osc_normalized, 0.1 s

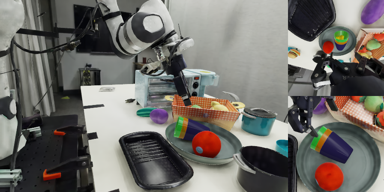R 565 -31 148, 36 -26 -90, 60 80 1, 88. Camera 214 -467 317, 37 89 -28, 93 -37 4

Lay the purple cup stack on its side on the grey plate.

[0.000, -0.002, -0.004, 0.000, 0.000, 0.000, -1.00]
